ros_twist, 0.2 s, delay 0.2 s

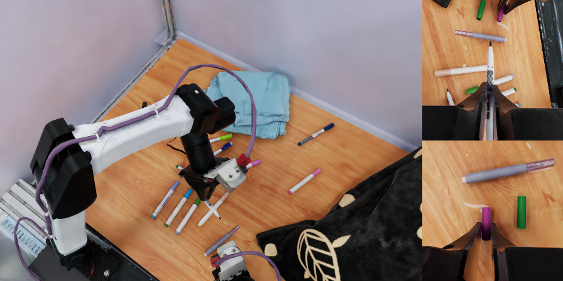R 161 -30 24, 36 62 -70, 87 -50 0, 11. L 270 101 137, -42 -62 -67, -91 24 35, 9. Camera 148 2 772, 36 24 -90, 54 -84 -1

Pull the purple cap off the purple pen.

right_twist: {linear: {x: -0.005, y: -0.003, z: -0.002}, angular: {x: -0.02, y: 0.03, z: 0.01}}
right_gripper: {position: 0.024}
left_twist: {linear: {x: 0.000, y: 0.000, z: 0.000}, angular: {x: 0.00, y: 0.00, z: 0.00}}
left_gripper: {position: 0.000}
